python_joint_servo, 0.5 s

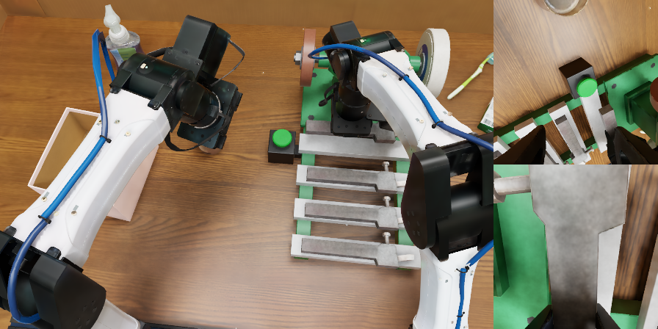R joints 17 124 107 -71 4 110, 423 -133 100, 10 -5 -99, -100 2 -10, 24. L joints -22 96 93 -63 4 -91, 360 91 228, 35 -21 -91, 85 -33 40, 43. Camera -4 2 846, 42 7 -91, 5 -100 -6
right.servo_j([0.304, 2.162, 1.867, -1.237, 0.064, 1.916])
right.gripper.move(0.024)
left.servo_j([-0.385, 1.667, 1.621, -1.107, 0.063, -1.595])
left.gripper.move(0.043)

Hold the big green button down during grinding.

right.servo_j([0.305, 2.165, 1.767, -1.199, 0.090, 1.967])
right.gripper.move(0.000)
left.servo_j([-0.385, 1.667, 1.620, -1.106, 0.063, -1.595])
